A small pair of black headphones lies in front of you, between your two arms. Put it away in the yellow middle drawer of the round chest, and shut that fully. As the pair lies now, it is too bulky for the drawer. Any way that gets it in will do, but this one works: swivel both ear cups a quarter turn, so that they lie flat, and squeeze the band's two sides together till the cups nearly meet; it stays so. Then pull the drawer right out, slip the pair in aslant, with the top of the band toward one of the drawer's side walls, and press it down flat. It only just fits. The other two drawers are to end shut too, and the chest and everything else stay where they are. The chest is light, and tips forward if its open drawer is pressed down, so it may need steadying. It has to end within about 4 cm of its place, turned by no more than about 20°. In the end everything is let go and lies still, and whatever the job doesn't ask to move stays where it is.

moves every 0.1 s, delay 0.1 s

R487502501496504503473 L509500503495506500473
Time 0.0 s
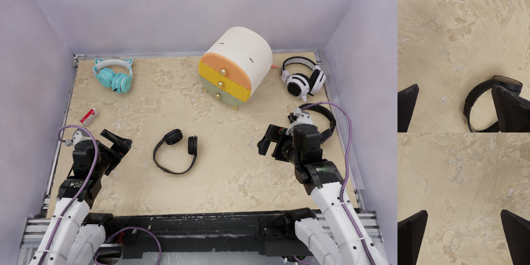C566 R559695324487571569595529488090 L428699322498564577565442550090

R474504503492509507473 L519499507490513500473
R463505504488513510480 L527497510487519500480
R460500508488517512500 L533490514487524500500
R462493512490521513500 L536488513488526500500
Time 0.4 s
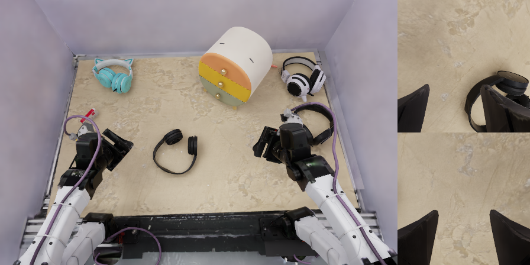C566 R549701322486580559593531480063 L432702325505574567569449551063

R463489513491523513500 L536486511488526500500
R462490513491524513500 L537488510487527500500
R461493512489523513500 L536491508486527500500
R459496511489523512500 L537494506486527500500
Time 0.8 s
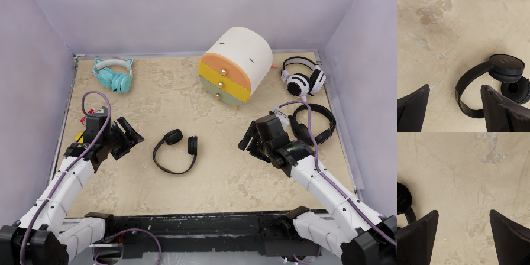C566 R537701324487585551585537461063 L441700330519583553579456541063

R457496511489522512500 L537495506486526499500
R468495509493518509500 L529495502489521499500
R467495509493517509500 L529497501489519499500
R465495508493517509500 L530498501489519499500
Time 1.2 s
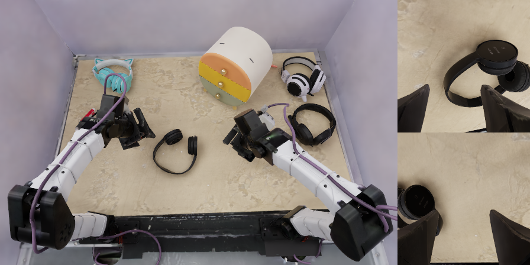C566 R526703325486589544575538447063 L448700333527588539586460532063

R464495509493515508500 L530497503490518498500
R459497509493514508500 L533499505490519498500
R461498508492514508500 L531499503490518498500
R460497507492514509500 L532498504490518498500
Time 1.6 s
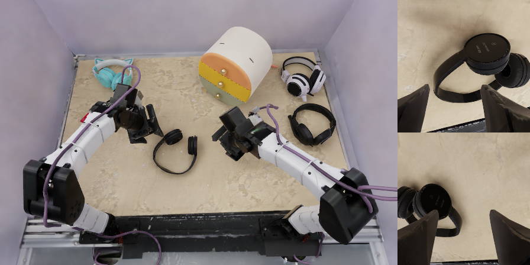C566 R514705327485591538565538434063 L456702337531592524590463523063

R470496505494511507500 L525497501492514498500
R474495503495510506500 L520497498493513498500
R477494502495508506500 L517496496493511498500
R476495503496507505500 L518495498494511498500
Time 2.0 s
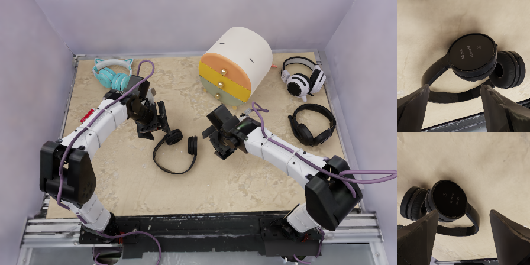C566 R506706328484593534557537426063 L462703339533593514592465516063

R478496502496506505500 L518496498494510498500
R481496501496505504500 L516496496495509498500
R483494501497505504500 L514495496495508497500
R484494502497504503500 L513495497496508497500
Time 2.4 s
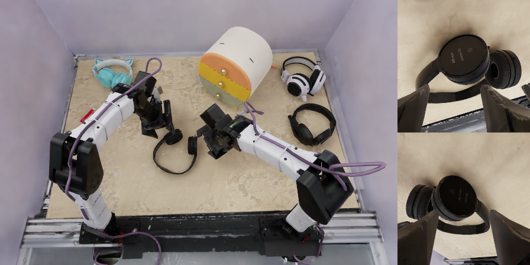C566 R502707328483593532553536423063 L465704340533594509593466512063

R485494501497504503500 L513495498496508497500
R485495501497503503500 L513495498496508497500
R487495500498503503500 L512495497497507498500
R490494499498502502500 L510494496497506498500
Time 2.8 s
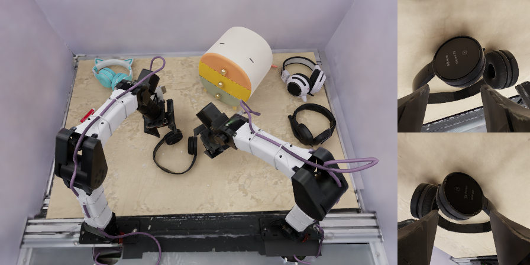C566 R499707329482593530550536421063 L467704341534594505593466510063

R492493500 L508494495498505498500
R493493500 L507494495498504497500
R493493500 L507494496499504497500
R494494500 L507494496499504497500
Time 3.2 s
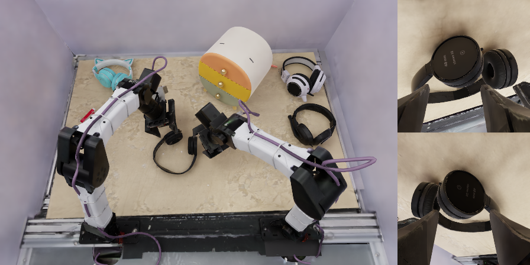C566 R498707329481594530548535420063 L467704341534594504594466509063

R495495500 L506495497499503498500
R497497499 L505496498
L503499498
hold
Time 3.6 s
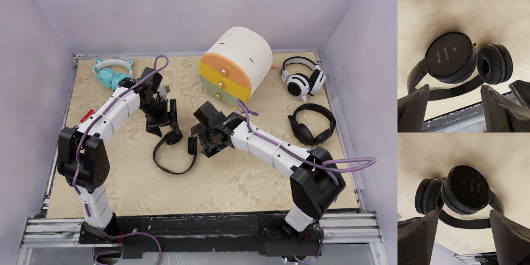C566 R496705329481594529548535419063 L469702340536593502593464506063

hold
hold
hold
hold
R508491498501498500500 L498491494501492501475
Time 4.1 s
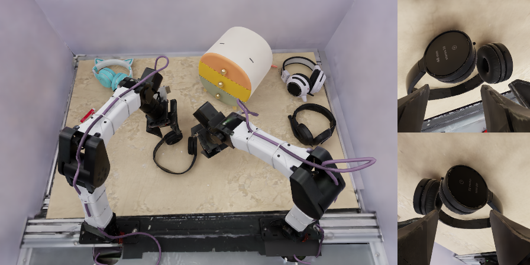C566 R497705329481594529548535419063 L469702340536593501593464506063

R515482496500495500500 L496481488501485503475
R524478492500493500500 L494480481502477504482
R529474489501491501500 L492479478504473505500
R534475488503490501500 L491485478505470506500
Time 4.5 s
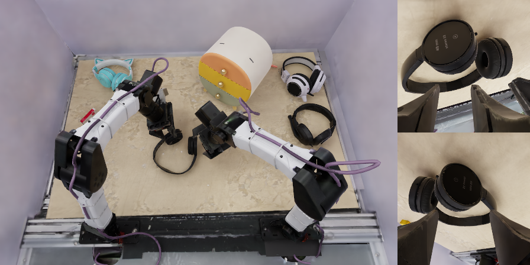C566 R499703327480594527550533420063 L469700335534594503593466516038

R536484483502488500500 L491494482505468506500
R538495478500487498500 L491501484505467506500
R538500477498487497500 L490504485506466506500
R537500478499487497500 L490503486507466506500
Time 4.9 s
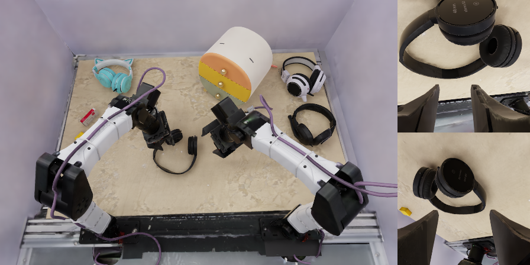C566 R507696325476593528555537425063 L468698325527596511588471537038

R536498478499487498500 L491501488508466506500
R534499478500487499500 L491503489508466506500
R533500478500487499500 L490508488507465506500
R529502480499488498500 L489514487507465507500
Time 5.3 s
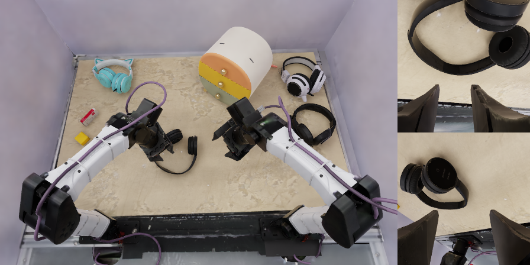C566 R518694320473593526562537431063 L467700316517597519576475559038

R526504481499488498500 L488518486507464507500
R524505483499488498500 L488519488507464506500
R524507482499489499500 L487520489508464506500
R522506484499490499500 L488521494508467505500
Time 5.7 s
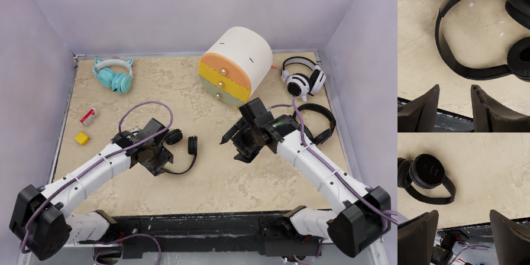C566 R524693318472593523568536436063 L466706308504597523560479577038

R519505485499491499500 L488522498509470505500
R514505488499492499500 L489521506508477503500
R510506489499494499500 L489519512508483502500
R508506490499496500500 L491517515508487502500
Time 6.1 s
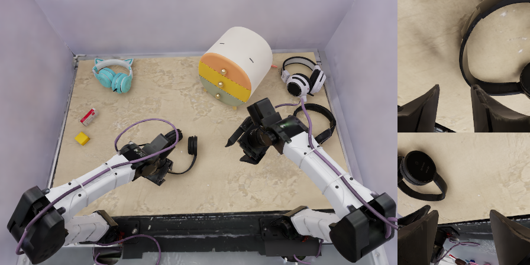C566 R527693316471593522571536440063 L466711305497597524547480586038

R507506491499497500500 L492513513507491502500
R507506492 L491513512506492503500
R507506493 L490513511505494503500
R505504494 L489514511504494503500
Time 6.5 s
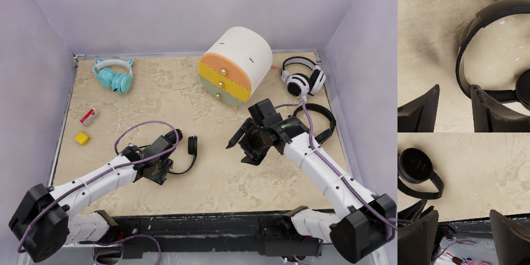C566 R528694315471593520572536441063 L466714306497596527543477587038

R503502497 L488515510504495503500
L489515509504495503500
L489513509504495503500
L489510509504495503500
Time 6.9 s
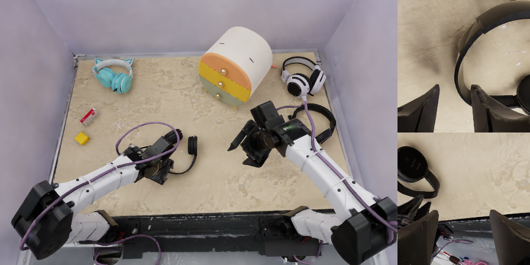C566 R529694314470593520573536442063 L466717307497596527542477588038

L489508508504495503500
L488507507504496504500
L488506506503496504500
L487506506503496504500
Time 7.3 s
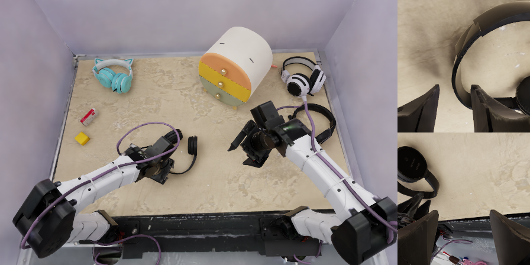C566 R529694314470593520573535442063 L467717308497596528542476588038

L487506505503496504500
L488505505503496504500
L493503503503497503500
L497500504502498501500
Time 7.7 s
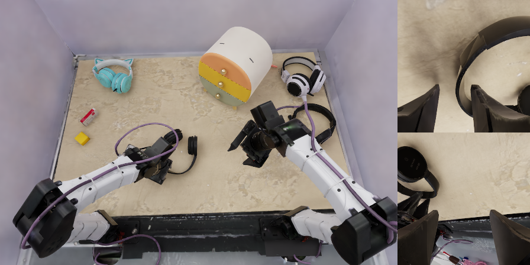C566 R529694314470593520573535442063 L464719308493595529541476588038

L499500502
hold
hold
hold
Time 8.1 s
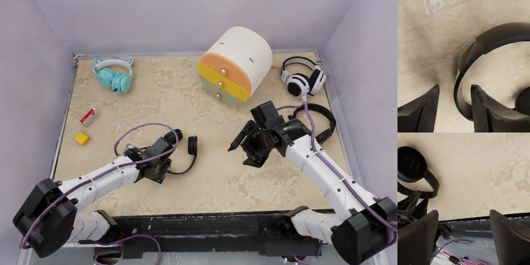C566 R529694314470593520573535442063 L463719309492595530540475588038

hold
L501499499500500500462
L501499499500500500462
L501499499500500500475
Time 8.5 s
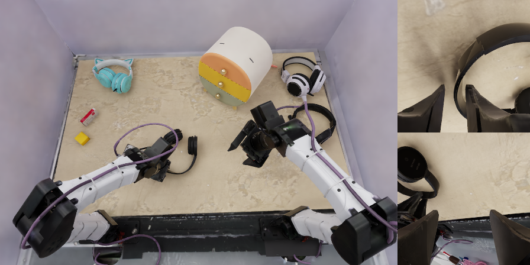C566 R529694314470593520573536442063 L464719309493595530540475588016

L499500499499500500494
L499500499499500500494
L499500498499501500494
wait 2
L500499498
hold
L501494499
L501489500
L502484502500508500494
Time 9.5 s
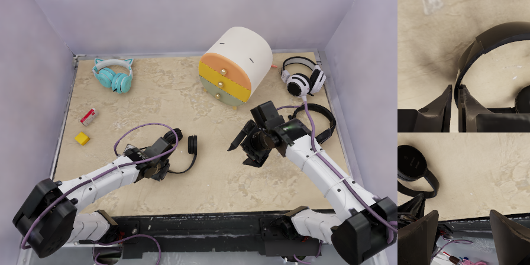C566 R529694314470593520573536442063 L464719309493595531539474588007

L504481505499514500494
L506482507499521500494
L509485509499527500495
L512489509499532499495
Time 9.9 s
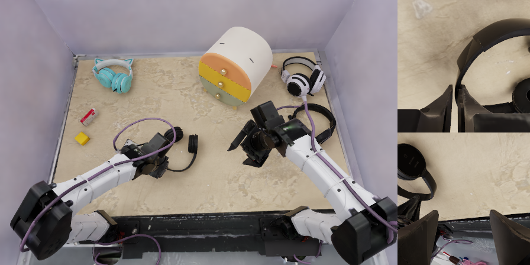C566 R529694314470593520573536442063 L463715312495595532548474584006

L515492509499535499495
L516494510499536499496
L518496511500536498496
L519497511500537497496
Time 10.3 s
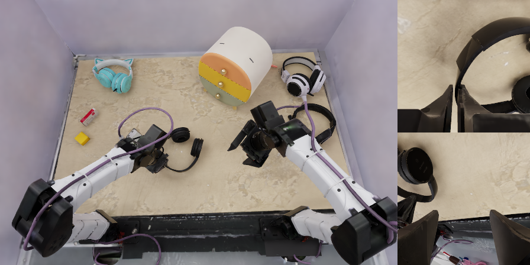C566 R529694314470593520573536442063 L463713315501595530569477569005

L519498510500538497496
L520498510499538497496
L520498510499538497496
L520498509499538496496
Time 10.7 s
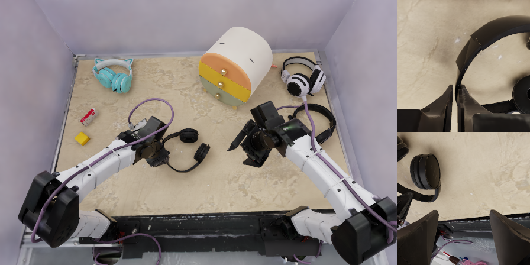C566 R529694314470593520573536442063 L464713318508595529583478551005

L520499507499538496496
L519499506498538496496
L520499506498538496496
L519499506498538496496
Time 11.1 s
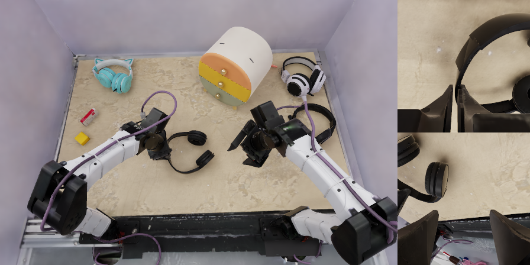C566 R529694314470593520573536442063 L467713321516596525594478525005

L516499505498538496496
L515499505498537497496
L515499505497537497496
L514499504497537497496
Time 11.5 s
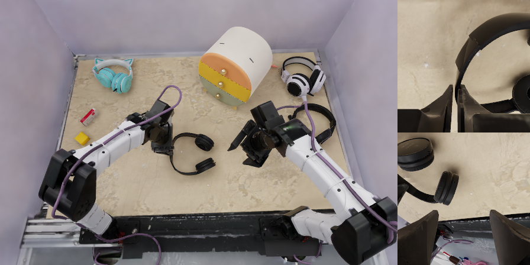C566 R529694314470593520573536442063 L469713325523596518597478496005

L514499504497536497496
L512499503497536497496
L512499503497536497496
L512499503497536497496
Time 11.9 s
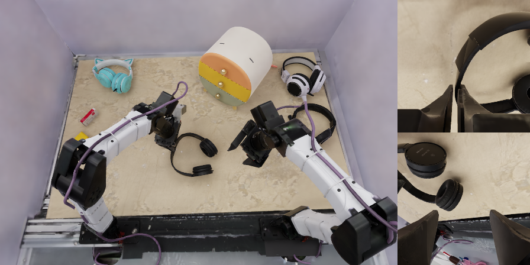C566 R529694314470593520573536442063 L472713329527596509591477464005

L511499502497535497496
L511499502497535498496
L510500501496535498496
L511500501496535498496
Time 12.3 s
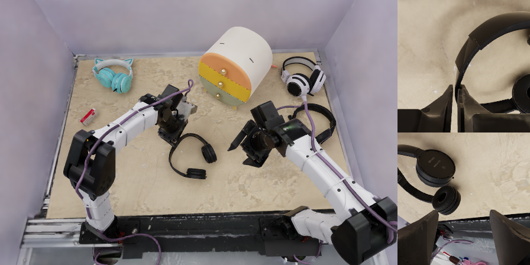C566 R529694314470593520573536442063 L474713333529596501577477440005

L511500500496536498496
L511500498496536498496
L511500497496536499496
L511500497496536499496
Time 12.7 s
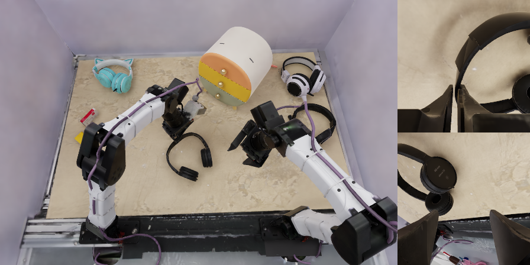C566 R529694314470593520573536442063 L475713337528596493560477423005

L510501497496536499496
L509503498495536499496
L508506498495535499496
L507509497495533500496
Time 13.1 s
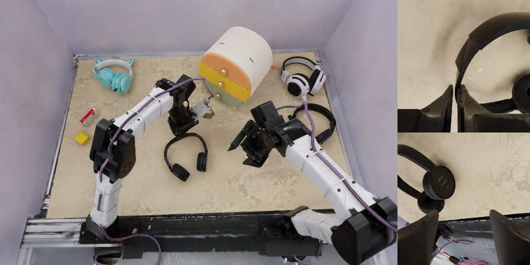C566 R529694314470593520573536442063 L478713340525596485535477409005

L505510496496529500496
L502511495496525501496
L500513495497520502496
L499514496498516502496
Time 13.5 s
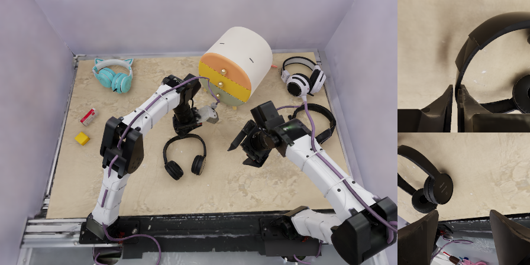C566 R529694314470593520573536442063 L480714341523595477514474405005

L499516497499513502496
L499516498499511502496
L500516499499509502496
L499515499499508503496
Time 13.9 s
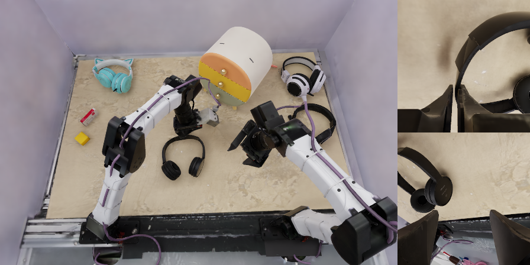C566 R529694314470593520573536442063 L480716341523594475508472404005

L499514499500508503496
L499513500500507503496
L499512500500507503496
L499512500500507503496
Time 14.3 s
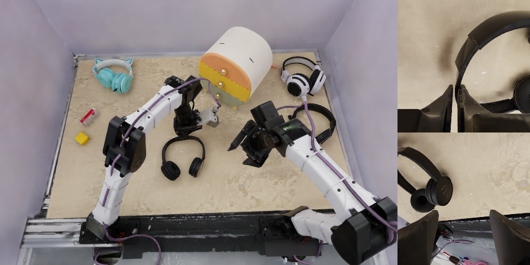C566 R529694314470593520573536442063 L480716341522594474507472404005

L499511500500507503496
L499508501501505502496
L498504502502504502495
L498503502502503502495
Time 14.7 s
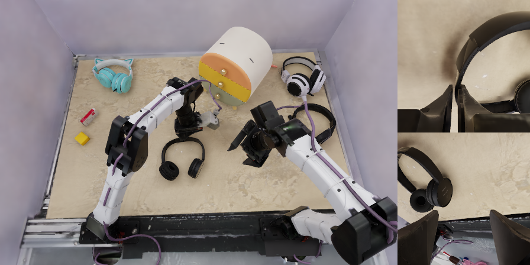C566 R529694314470593520573536442063 L481718340520594472503470405006

L498503503502502502495
L498503503
L498503503
L498503503
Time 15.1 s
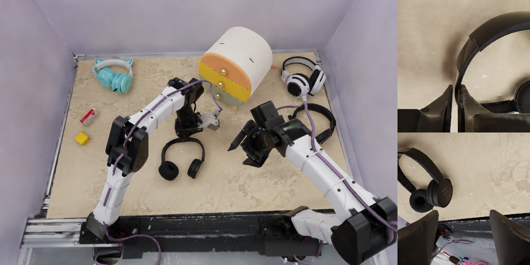C566 R529694314470593520573536442063 L481718340520594472502471404006

L498502503
L498502503
L498502503
L498501503501500501540
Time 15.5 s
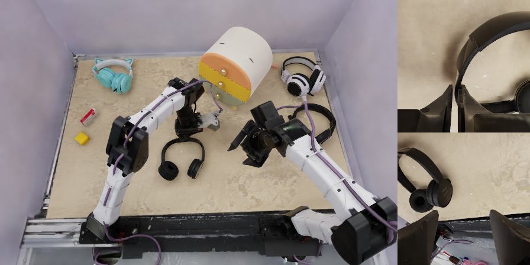C566 R529694314470593520573536442063 L481718340519594472502471404006

L498501503501500501540
L499494503500499499540
L500500500500500500521
L500500500500500500517
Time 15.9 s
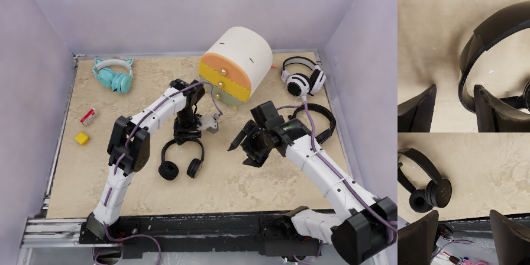C566 R529694314470593520573536442063 L478720341512596474499474404050

L502500499500499499509
L502501500499498498500
L504501500499496496500
L505501499498495496500
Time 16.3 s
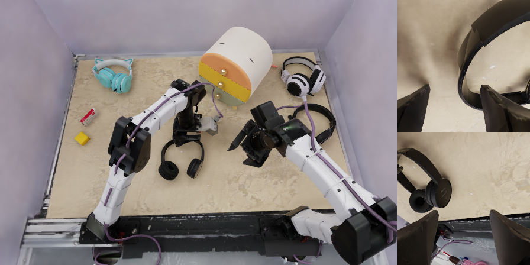C566 R529694314470593520573536442063 L477720341507596475495475403062

L506501499498495496500
L505489500498494496500
L504476500498494495500
L503467498497489495500
